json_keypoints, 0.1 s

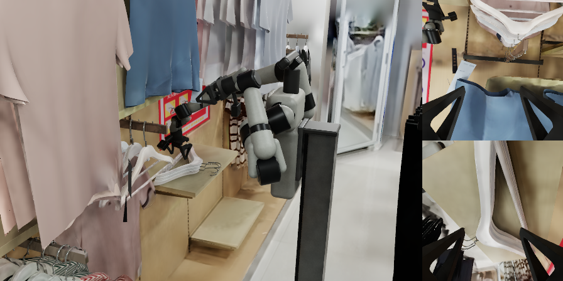R 537 -133 119, -1 -15 -99, 95 -32 4, 89. L 246 222 521, 90 -2 -43, -1 100 -8, 89. Camera -392 1670 929, 37 -87 -34, -92 -39 0
{"right": {"points": [538.3, -115.2, 237.4, 485.7, -115.5, 116.6, 588.7, -150.2, 120.8]}, "left": {"points": [137.9, 225.1, 572.3, 245.6, 276.7, 516.6, 246.8, 167.9, 524.9]}}

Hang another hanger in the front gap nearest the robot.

{"right": {"points": [533.8, -113.7, 227.5, 500.5, -120.5, 107.3, 565.8, -143.0, 110.4]}}
